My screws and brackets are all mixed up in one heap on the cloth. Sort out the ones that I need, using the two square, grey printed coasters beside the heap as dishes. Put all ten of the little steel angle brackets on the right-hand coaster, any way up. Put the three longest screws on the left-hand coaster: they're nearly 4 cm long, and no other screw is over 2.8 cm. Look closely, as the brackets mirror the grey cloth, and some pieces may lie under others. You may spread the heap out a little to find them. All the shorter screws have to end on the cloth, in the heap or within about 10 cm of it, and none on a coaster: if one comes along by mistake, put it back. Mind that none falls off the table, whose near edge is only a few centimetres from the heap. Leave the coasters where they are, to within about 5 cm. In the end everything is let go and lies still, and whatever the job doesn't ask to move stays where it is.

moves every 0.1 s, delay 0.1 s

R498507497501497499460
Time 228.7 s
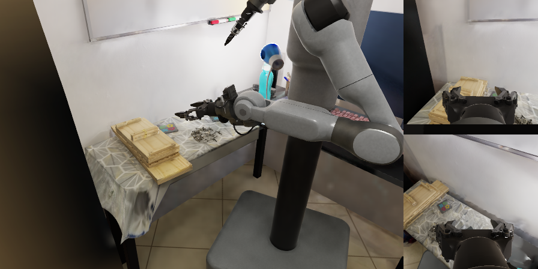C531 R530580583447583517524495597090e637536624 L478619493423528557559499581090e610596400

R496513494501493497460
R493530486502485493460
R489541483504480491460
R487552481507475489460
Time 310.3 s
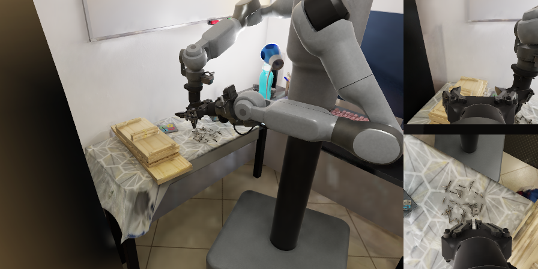C531 R491659528498600498471497404010e554550590 L478619493423528557559499581090e610596400

hold
hold
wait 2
R503505498
R506511497
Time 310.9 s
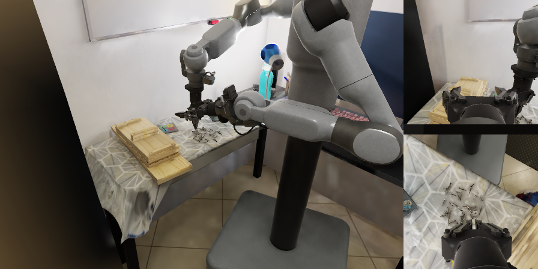C531 R492659528499600498472498404010e553551589 L478619493423528557559499581090e610596400

R507518497500499500500
R506521498
R504517499
R502511500
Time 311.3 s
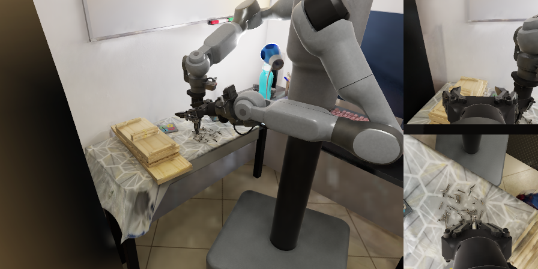C531 R494665527498600498472498404010e554554589 L478619493423528557559499581090e610596400

R500506499
R500503500e503508500
R500502500500499500490e504508501
R500501499499500500490
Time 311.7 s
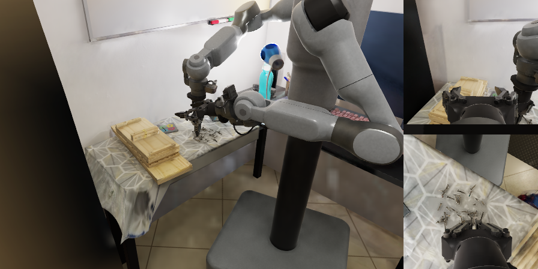C531 R494667526499600499473498404008e554556588 L478619493423528557559499581090e610596400

R500500501500501500495
R499499502
hold
hold
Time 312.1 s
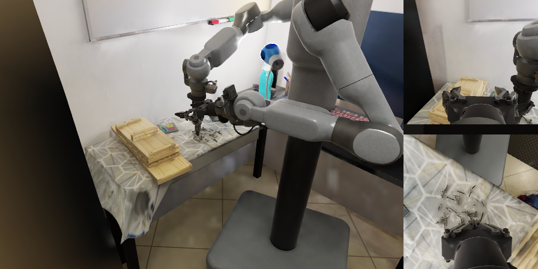C531 R494668526499600498473498404000e555557588 L478619493423528557559499581090e610596400

R500496500
R500493500
R498485500
R495477501
R492478502
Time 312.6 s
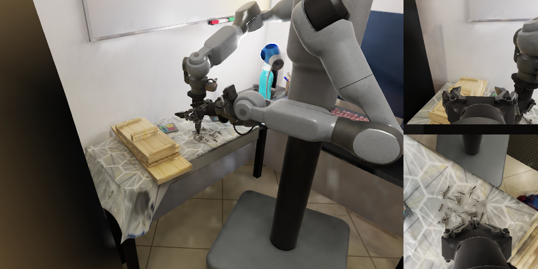C531 R495664526499600498472498404000e555555589 L478619493423528557559499581090e610596400

R491483503
R494491502
R496495501
R499498501
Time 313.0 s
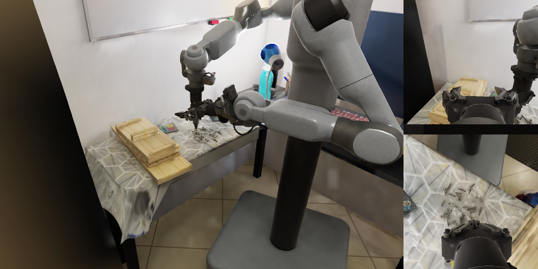C531 R492659527499600498472498404000e554552590 L478619493423528557559499581090e610596400

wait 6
R504500508500504499500
R509499516500507499500
R518498533501514498500
R525498545502520496500
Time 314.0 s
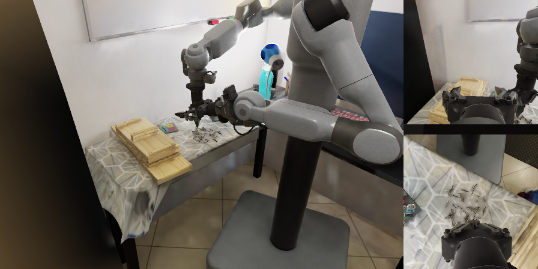C531 R495658531500600499465499406000e557552593 L478619493423528557559499581090e610596400

R531499559502525495500e528484534
R535499565502528495500e533481536
R537499572504529494500
R538500571503529494500
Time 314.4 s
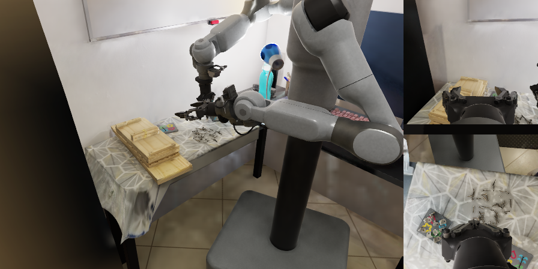C531 R508658557508600500431505428000e570547607 L478619493423528557559499581090e610596400

R536502563502526495500
R533502559502524495500e534486523
R525507542502518496500e520487513
R516511533502512498500
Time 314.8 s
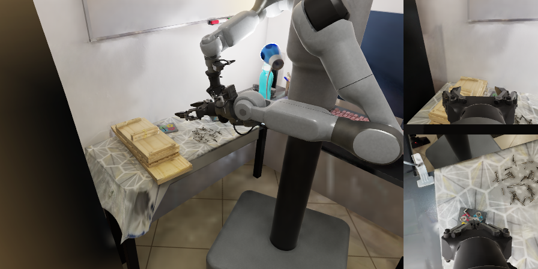C531 R520658576514599498413511452000e582544615 L478619493423528557559499581090e610596400

R509515517501506499500
R504518508501503499500
R503517501
R502514499
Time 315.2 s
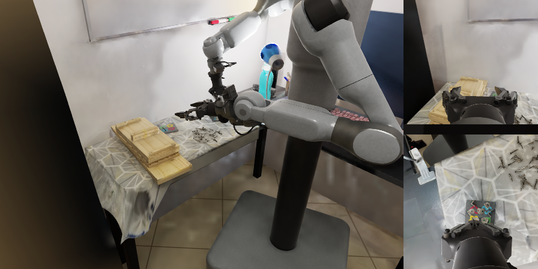C531 R522664583515599499410513459000e584544616 L478619493423528557559499581090e610596400

R502509500500500500514e494496497
R502506500500500500510e494494498
R501502502501499499508
hold
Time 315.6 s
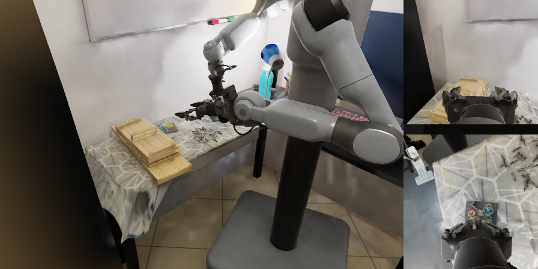C531 R523666583515599498410513459010e583543616 L478619493423528557559499581090e610596400

hold
hold
hold
hold
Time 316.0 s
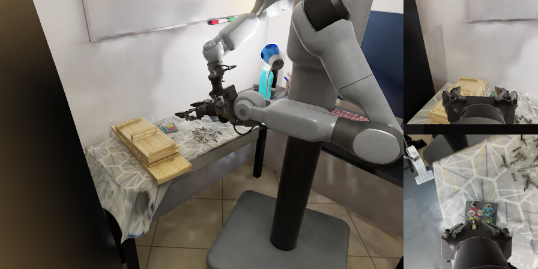C531 R523666583515599499410513459010e582543615 L478619493423528557559499581090e610596400

hold
R500496500
R500492500
R497486497500498501500
R495482495499496501500
R481484480498484503500
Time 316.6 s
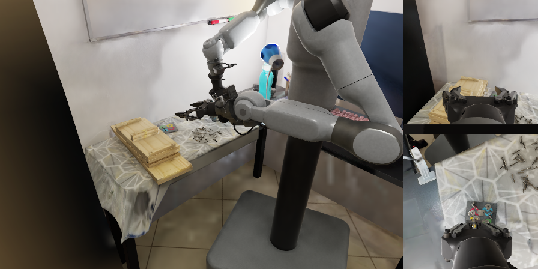C531 R522663582515599499411514457010e581541615 L478619493423528557559499581090e610596400

R468488467498474506500e473489485
R457494450497465507500e460492476
R454497444497459507500
R453500444497460507500
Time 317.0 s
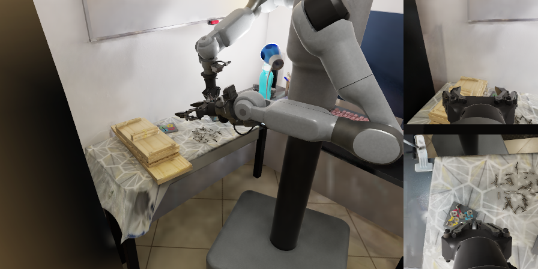C531 R510659568508600500434505425010e572538610 L478619493423528557559499581090e610596400

R455500446497462507500
R466500460498472505500
R477500471499481504500
R488501486500491502500
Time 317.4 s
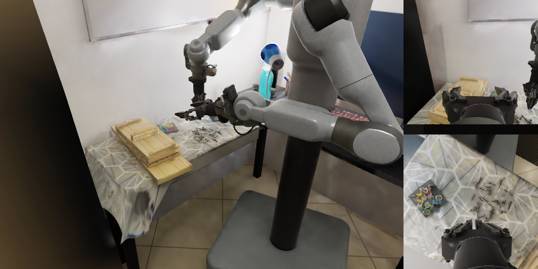C531 R495658549500600498475498403010e559539599 L478619493423528557559499581090e610596400

R497501494
R501501498
R501501499
hold
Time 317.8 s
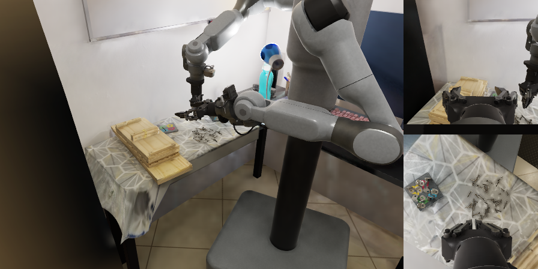C531 R493658547499600498480498402010e557539597 L478619493423528557559499581090e610596400

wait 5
R504508499
R507515499
R509522499
R507525500
R504521500
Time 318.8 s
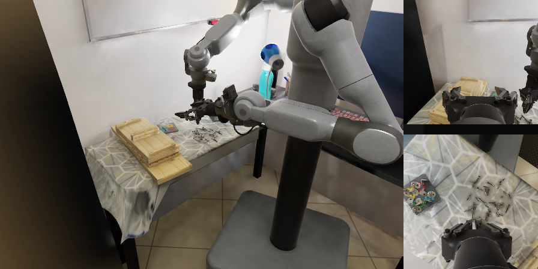C531 R495665546498600498480498402010e558543597 L478619493423528557559499581090e610596400

R502516500
R501509500
R501506500
R500504500
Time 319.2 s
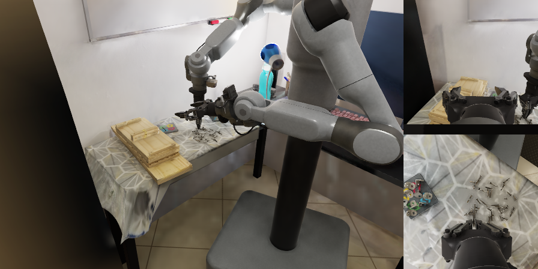C531 R496670546499600498479498402010e557545596 L478619493423528557559499581090e610596400

R500503500
R500503501500501500490
R501503501500501500490
R501502500500500500495
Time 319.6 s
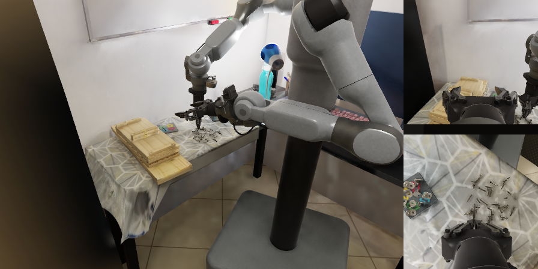C531 R495670546499600498479498402003e557546595 L478619493423528557559499581090e610596400

R501501500
R501501500
R501501500
R501501500
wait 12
R501496500
R501492500
R499480501
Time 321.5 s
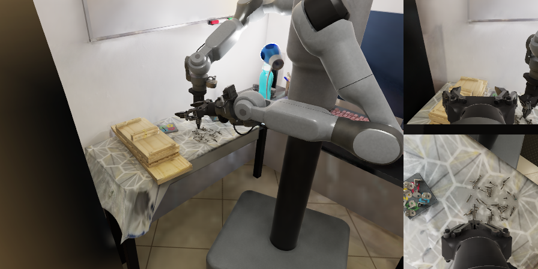C531 R496670546499600498479498402001e557545596 L478619493423528557559499581090e610596400

R495469503
R489469503
R486475502
R490485502
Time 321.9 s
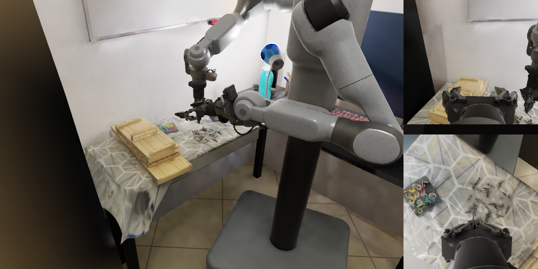C531 R495662546500600498479498402001e558541597 L478619493423528557559499581090e610596400

R493492502
R496496501
R497496501
R497496500
R497496500
R497497500
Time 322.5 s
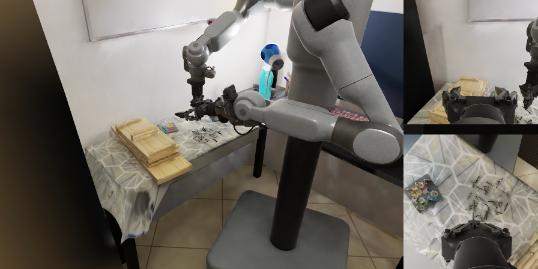C531 R494659547499600498479498402001e557539597 L478619493423528557559499581090e610596400

R498499500
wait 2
R484499500497509502500
R468498500495519503500
R444498501492533505500
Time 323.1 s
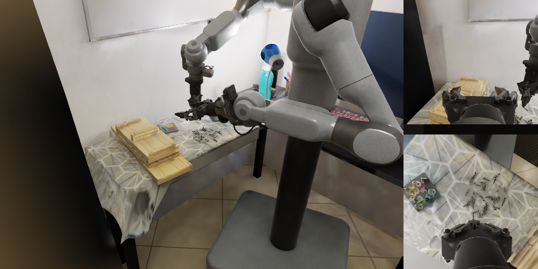C531 R489658547497600496471495404001e557540596 L478619493423528557559499581090e610596400

R430500500490542507500
R433507500491539507500
R444514498492533505500
R470522496495518502500
